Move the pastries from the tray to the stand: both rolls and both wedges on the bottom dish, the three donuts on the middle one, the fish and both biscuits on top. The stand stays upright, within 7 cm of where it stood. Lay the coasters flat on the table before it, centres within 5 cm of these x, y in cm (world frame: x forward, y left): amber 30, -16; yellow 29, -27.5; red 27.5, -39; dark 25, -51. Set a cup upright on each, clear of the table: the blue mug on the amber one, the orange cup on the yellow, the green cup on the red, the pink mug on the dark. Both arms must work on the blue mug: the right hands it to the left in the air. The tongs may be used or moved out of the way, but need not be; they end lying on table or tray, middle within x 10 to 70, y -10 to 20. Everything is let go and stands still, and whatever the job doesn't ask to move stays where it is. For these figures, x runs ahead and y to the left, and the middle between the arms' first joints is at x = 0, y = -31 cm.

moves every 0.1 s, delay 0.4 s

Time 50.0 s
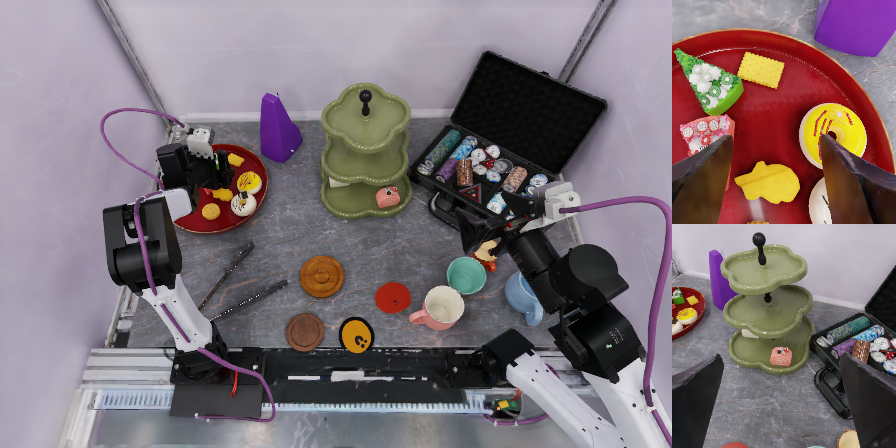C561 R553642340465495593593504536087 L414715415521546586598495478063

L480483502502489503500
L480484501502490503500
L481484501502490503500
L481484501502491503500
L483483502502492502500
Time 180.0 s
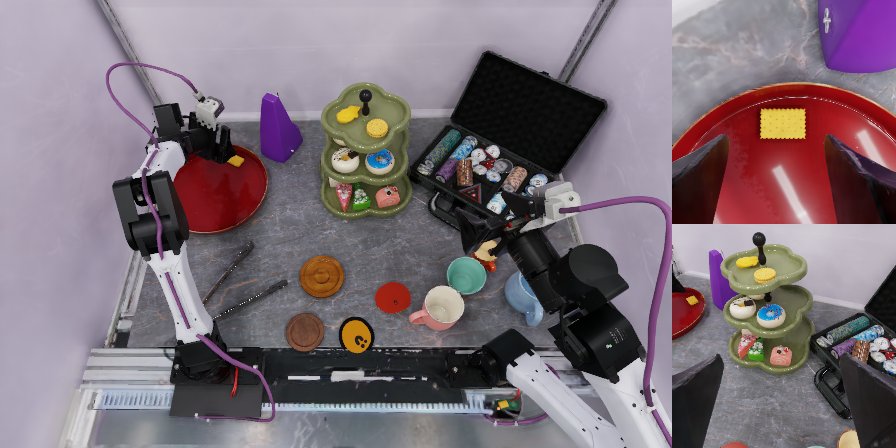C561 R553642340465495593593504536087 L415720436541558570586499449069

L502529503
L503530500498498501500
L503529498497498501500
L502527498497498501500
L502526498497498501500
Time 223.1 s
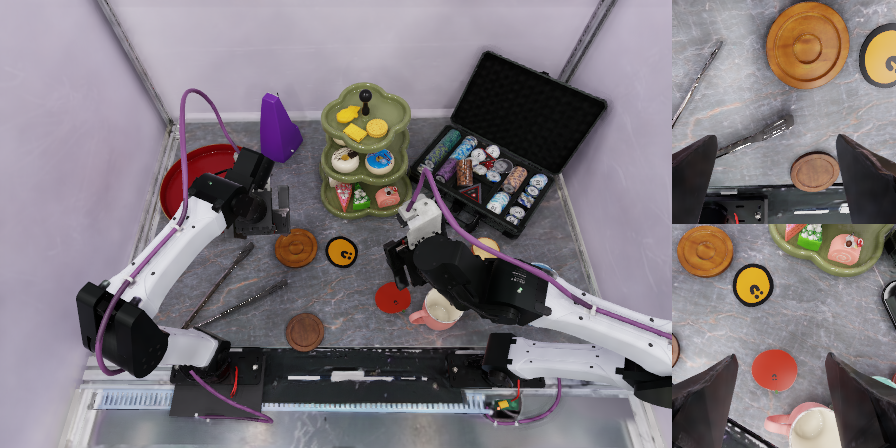C561 R523675333460552576587494550066 L451695355505590543600494501086

R483519488488497494495 L478475497511515500500
R482518487488497495495 L477475495511516500500
R478520487487496494500 L472472494512517500500
R483518488489497495500 L477474495511514499500
R483519487488497494495 L481470495512517499500
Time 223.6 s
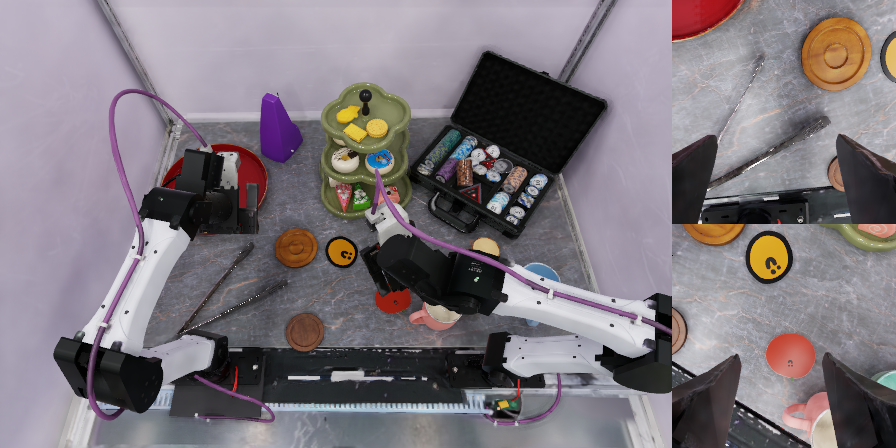C561 R515684331463565567585494553061 L438686354509584554599495491086

R482519487488497494495 L481467497513519499500
R478520486487496493500 L476462497515520499500
R483518487489497494500 L481467497514516499500
R482521485487497492495 L498476498511516499500
R479523485485496492495 L510485500507513499500
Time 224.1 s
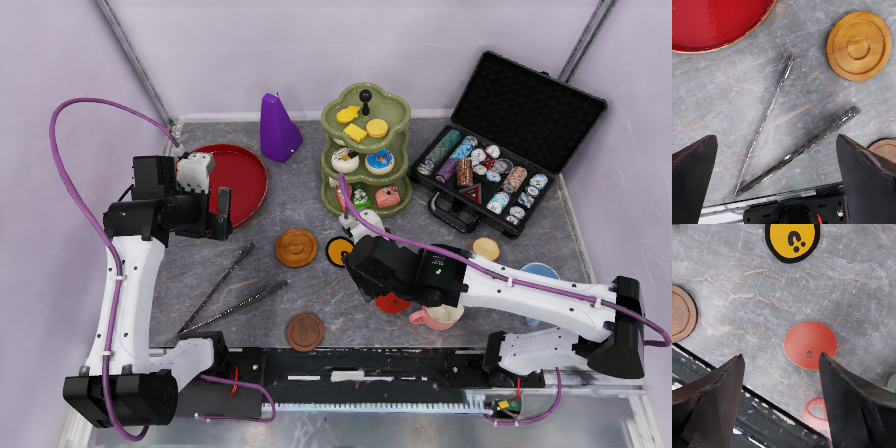C561 R508692329466575556582495557055 L426680352515579559598497479086

R478521486485496492500 L513488501506510498500
R477528484484496490495 L509488503506506498500
R478529482483496489495 L508488503506505498500
R480523483485496491500 L507488503505504498500
R479526482484496490495 L505489503505503499500
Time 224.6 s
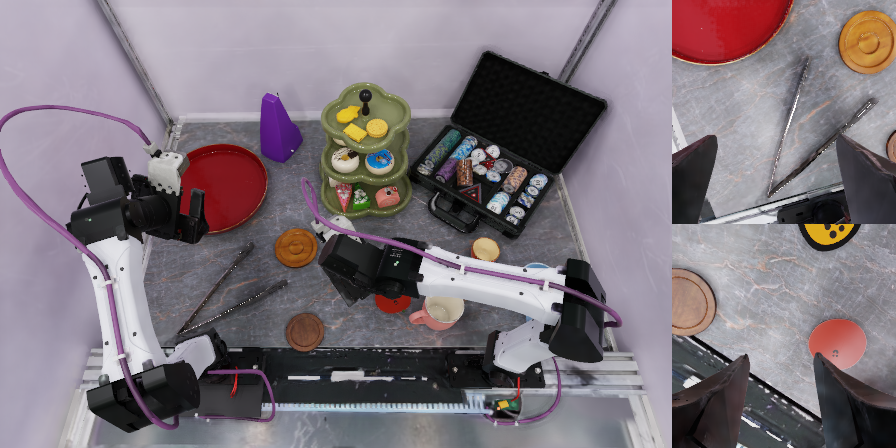C561 R497702326471586542579497561048 L418674350521574564595500469086

R482525480484496490495 L503490502504502500500
R482522481484496490500 L502494501
R490516483488497492500 L501497501
R496512484489497492495
R498508485490497493495
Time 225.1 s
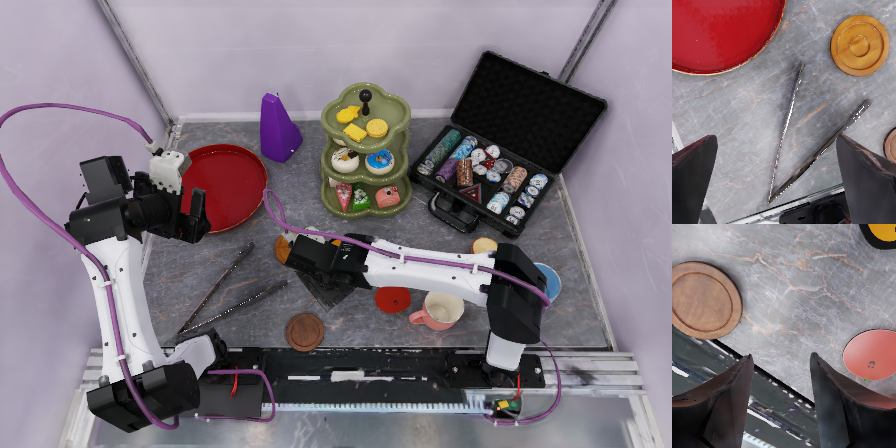C561 R488712324478594527576499565042 L420672351525572565594499465086

R495507486491497493500
R497509487492497493500
R501509487492497492500
R502507487493497493500
R501505488494497493500
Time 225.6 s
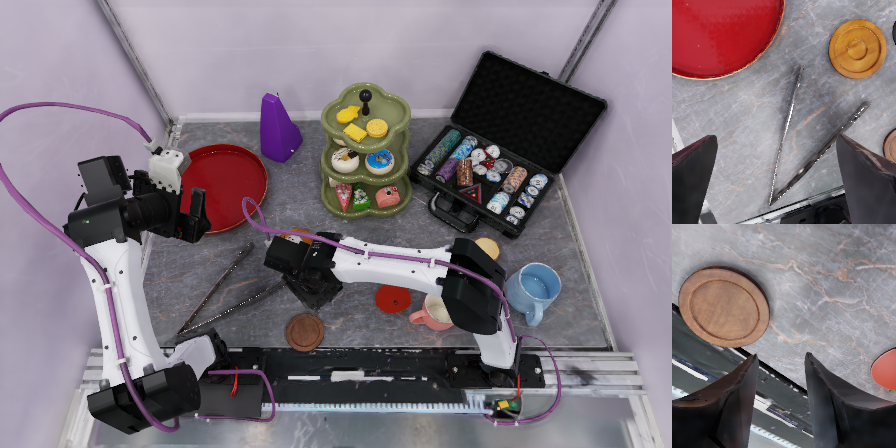C561 R480719321483597514574504567035 L420671351525571566593500464086

R502505488494497493500
R502505488494497493500
R505504489495497494500
R507501490496498495500
R509499491497498495500
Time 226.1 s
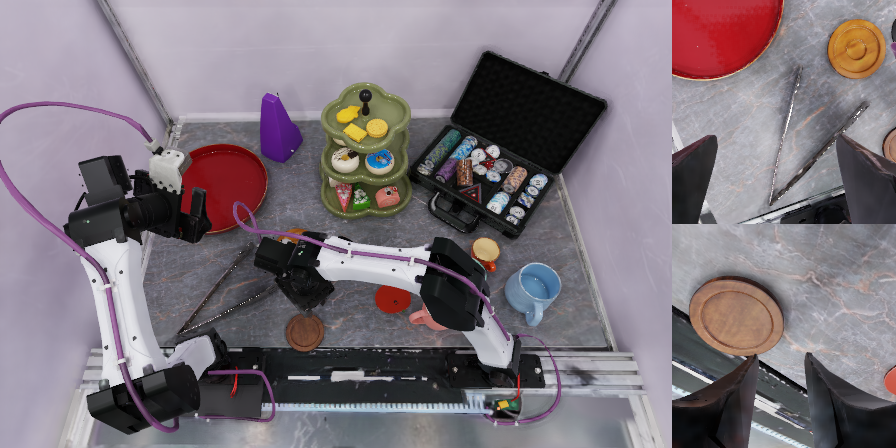C561 R477722320486599509574504568035 L420671351526571566593500464086

R509499491497498495500
R508498491497498495500
R508498492497498496500
R507499493498498496500
R505500495498498497500
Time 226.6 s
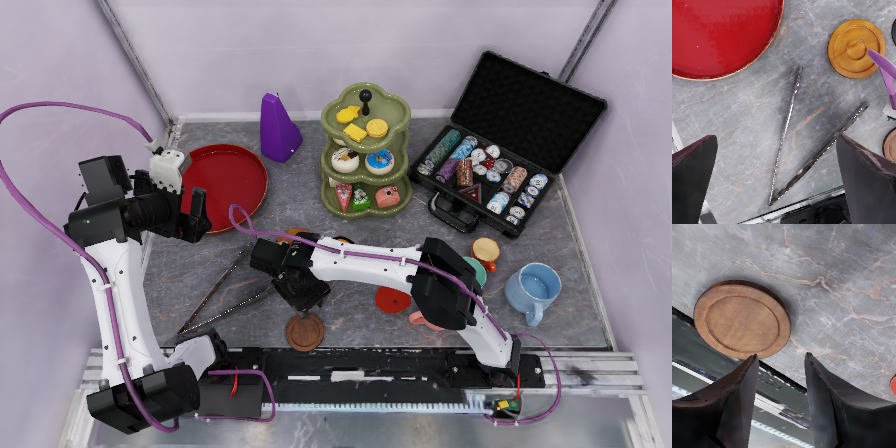C561 R476723319488599506573505568035 L420671351526571566593500464086

R504500497
hold
hold
hold
hold
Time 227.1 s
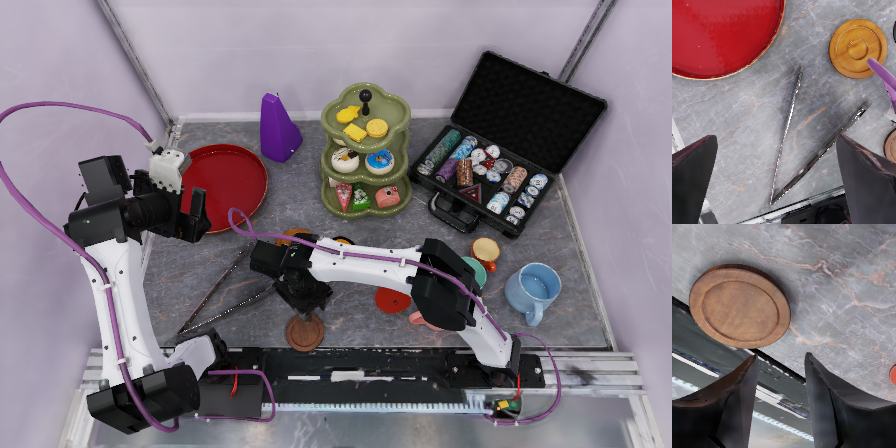C561 R478723317491600504572504569035 L420671351525571566593500464086

hold
R498514501
R498527501
R498535501
R499538501
R497531502
R495522502502500503500
R495516502502500504500
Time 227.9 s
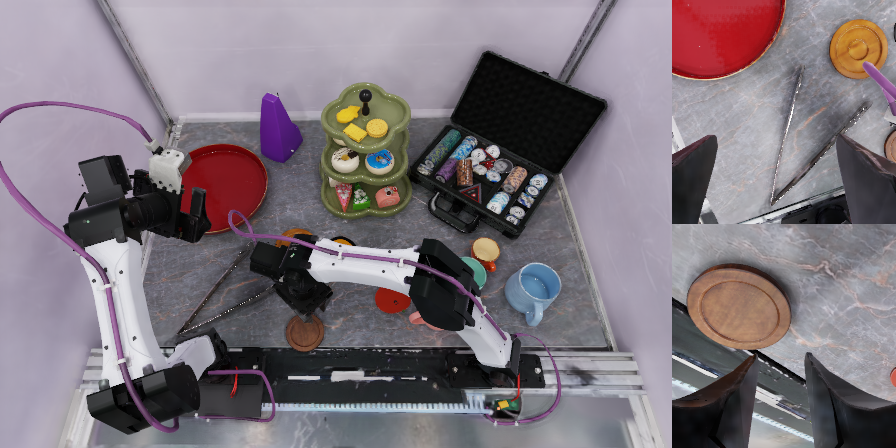C561 R478725317492600503572504569035 L420671351525571566593500464086

R497513502502500503500
R497509502
R498506502
R498506501
R498506501
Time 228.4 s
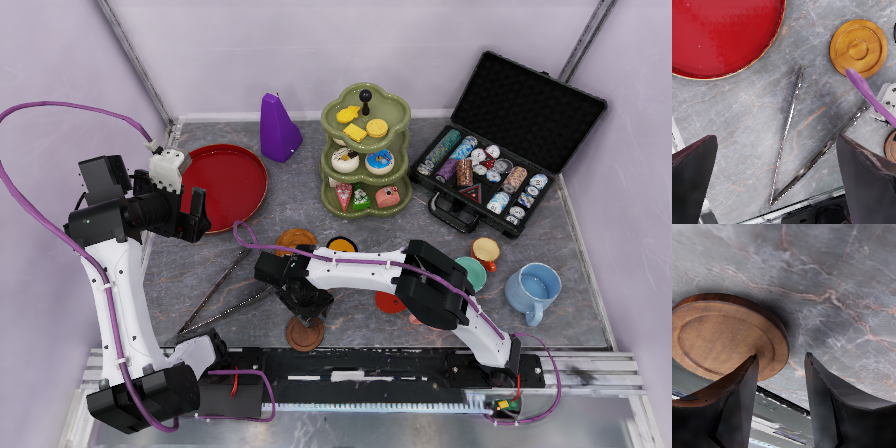C561 R479735317492600503572504569035 L420671351525571566594500465086

R498506501
R499506501
R499506501
R499505501
R499505501
R499506501
R499505501500501501472
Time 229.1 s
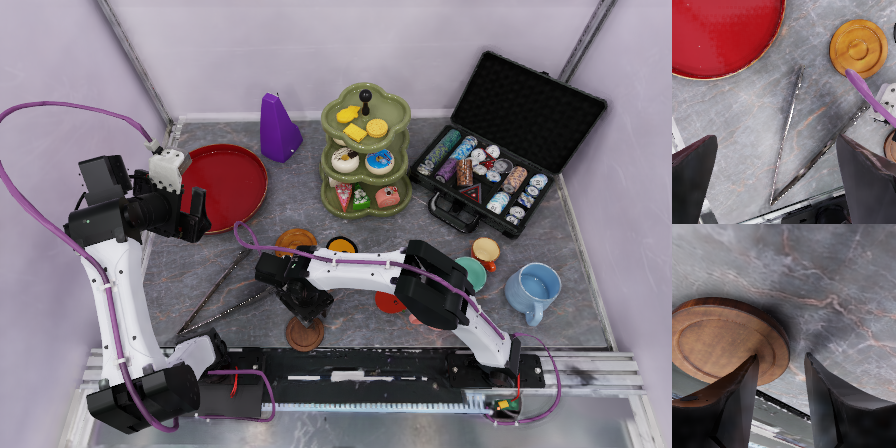C561 R478735317492600503572504569035 L420671351525571566594500465086

R499505501501501501472
R501505502501501500480
R504506503
R503506503
R503506503
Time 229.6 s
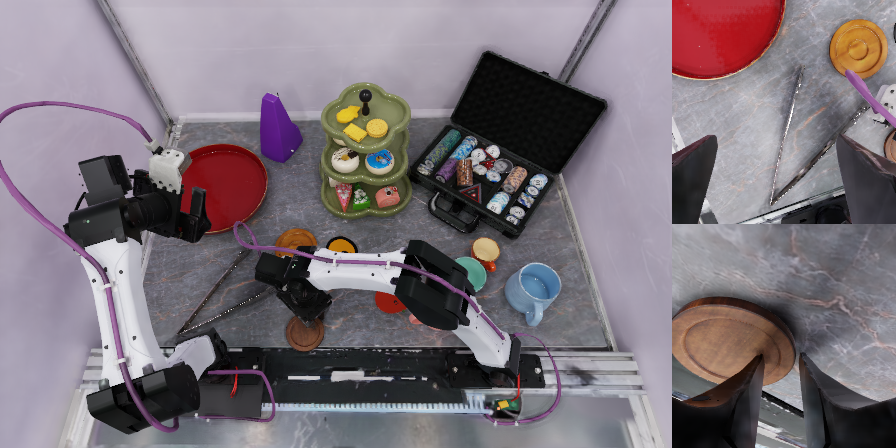C561 R477735316490599502571506570019 L420671351525571566594500465086

R504488503
R504471503
R504471503
R503472503
R502477503
R502480502
R500480502
R499480502
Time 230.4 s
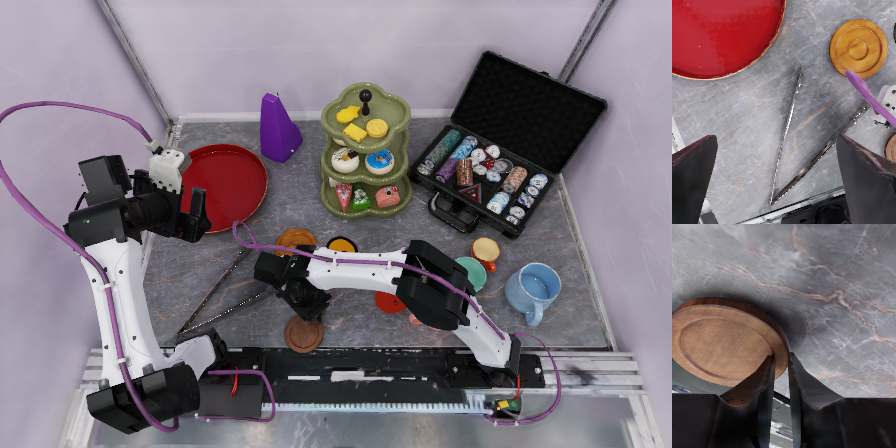C561 R478733316491600502571505570011 L420671351525571566594500465086

R499481503
R499484502
R499488502
R499494501
hold
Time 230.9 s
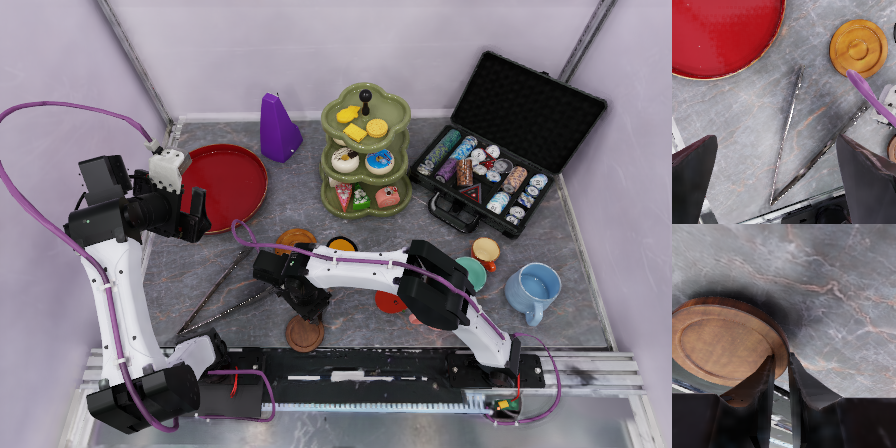C561 R478731317492600502572504570011 L420671351525571566594500465086

R500503500
R500503500
R500503500
R500503500
R500503500
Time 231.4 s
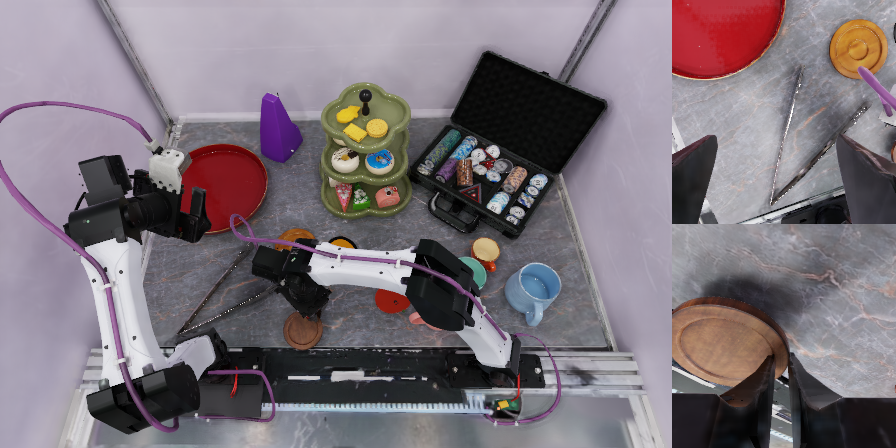C561 R478727317490599503572505570011 L420671351525571566594500465086

R500503500
R500503500
R500503500
R500503500
R513503507
R526503515
R538503521
R531497521
R526492523502497504490
R525493521502496504490
R534497522501495503504
R528499518501495502500
R529498521501496503500
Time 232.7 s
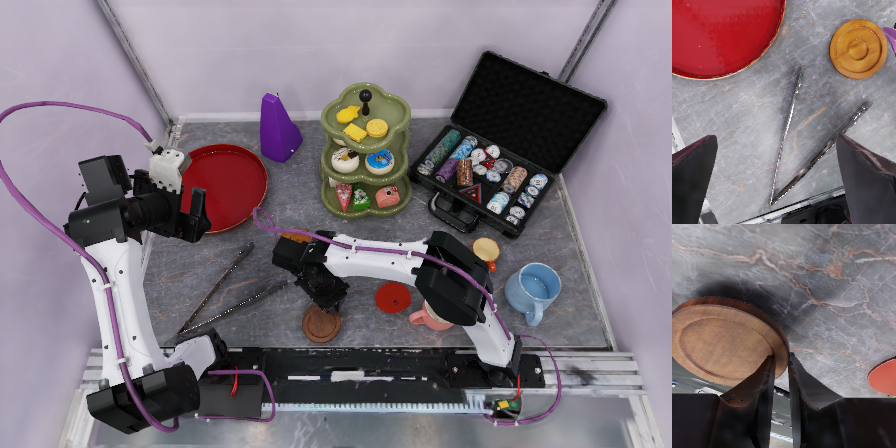C561 R490729323494600503575503566011 L420671351525571566594500465086

R529498520501495503490
R535499521500495502490
R528498517500495502504
R528498520500495503500
R530499519500494503500
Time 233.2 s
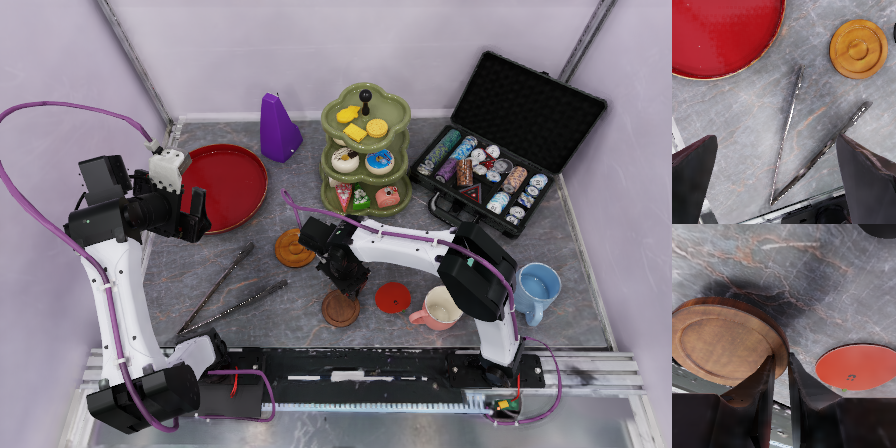C561 R501729330493600504575502566011 L420671351525571566594500465086

R536500520499494502490
R529499516499495502490
R528499517500495503504
R529500515499494503500
R535500517499494503500
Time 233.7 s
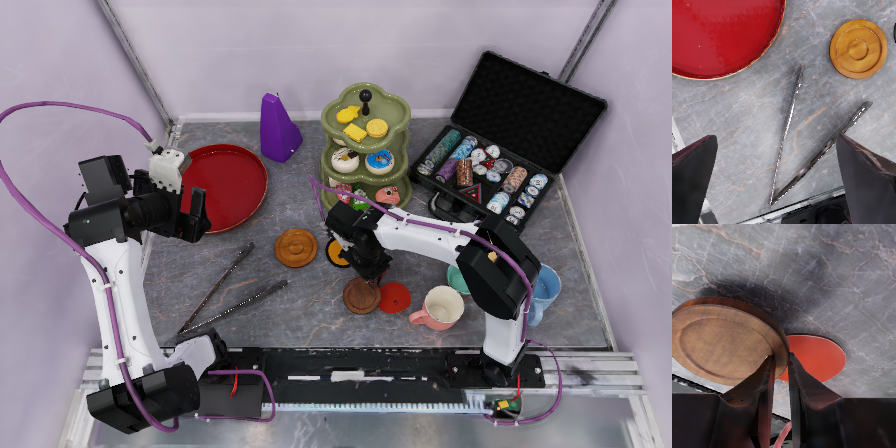C561 R514728337494600505575501566011 L420671351525571566594500465086

R528499515499494503490
R529500516499494503490
R529500515499493503504
R534501517499493503500
R528500514499494503500
